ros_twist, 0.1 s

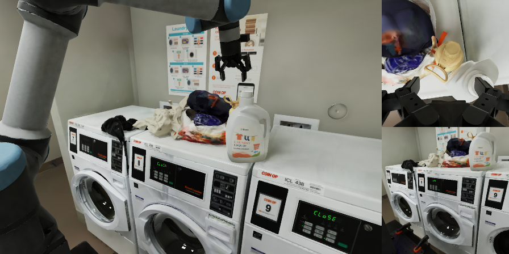R 715 -217 344, 33 -3 -94, -8 -100 1, 85. Camera -34 -497 402, 79 52 -33, 55 -84 0

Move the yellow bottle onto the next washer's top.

twist: {linear: {x: -0.003, y: -0.001, z: -0.003}, angular: {x: 0.00, y: 0.00, z: 0.00}}
gripper: {position: 0.085}
